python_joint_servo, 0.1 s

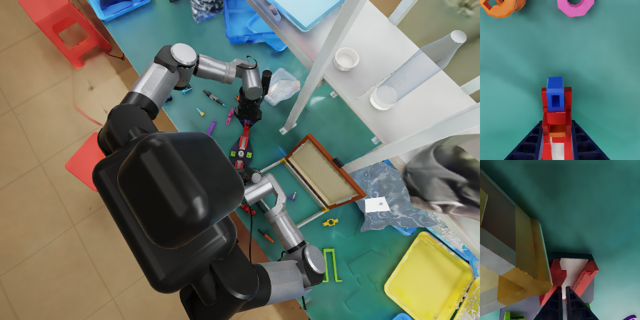R joints -47 -37 74 -112 -43 57 115, 226 45 32, 1 39 -92, -87 46 19, 6. L joints -65 50 -75 -69 95 68 17, 375 199 40, -14 -15 -98, 68 -73 1, 24. Camera 118 -109 1044, 13 19 -97, 81 -58 0
right.servo_j([-0.821, -0.644, 1.293, -1.957, -0.752, 1.001, 2.004])
right.gripper.move(0.006)
left.servo_j([-1.140, 0.881, -1.301, -1.212, 1.654, 1.189, 0.290])
left.gripper.move(0.024)

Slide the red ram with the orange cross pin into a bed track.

right.servo_j([-0.816, -0.641, 1.301, -1.945, -0.751, 1.008, 2.005])
left.servo_j([-1.134, 0.887, -1.306, -1.247, 1.644, 1.180, 0.262])
left.gripper.move(0.019)
